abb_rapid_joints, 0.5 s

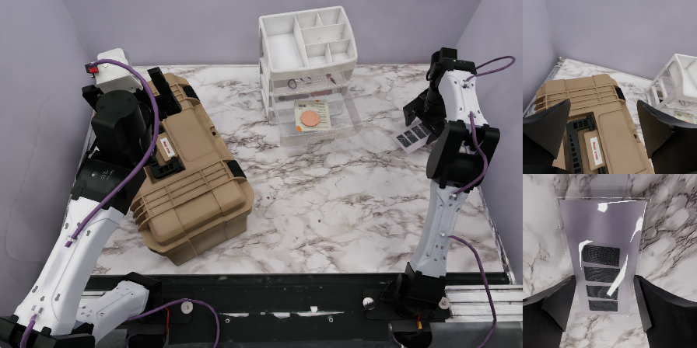R joints -13 138 127 -70 13 43, 470 -428 57, 10 -25 -96, -84 -53 5, 74. L joints -19 59 68 -15 -28 -14, 343 264 384, 98 15 -8, 17 -97 19, 87. Camera -165 41 952, 49 -1 -87, -2 -100 0
T_ROB_R: MoveAbsJ [-12.7,137.9,127.5,-69.6,12.8,42.6], vmax, fine, tool0;
T_ROB_R: g_MoveTo 74.2;
T_ROB_L: MoveAbsJ [-19.0,58.8,68.5,-14.8,-27.8,-13.5], vmax, fine, tool0;
T_ROB_L: g_MoveTo 87.0;

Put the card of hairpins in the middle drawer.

T_ROB_R: MoveAbsJ [-12.4,136.3,128.5,-69.9,13.4,43.4], vmax, fine, tool0;
T_ROB_R: g_MoveTo 33.4;
